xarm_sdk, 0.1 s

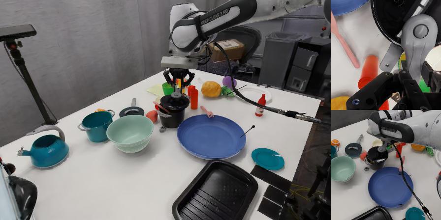R 786 -31 111, 7 2 -100, 86 51 7, 26. Camera 298 582 509, 57 -62 -54, -75 -66 -5
arm.set_servo_cartesian([785.9, -31.3, 110.5, 176.2, 1.1, 120.3])
arm.set_gripper_position(250)

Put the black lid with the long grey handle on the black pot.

arm.set_servo_cartesian([786.8, -31.1, 101.3, 175.0, 1.8, 120.3])
arm.set_gripper_position(3)
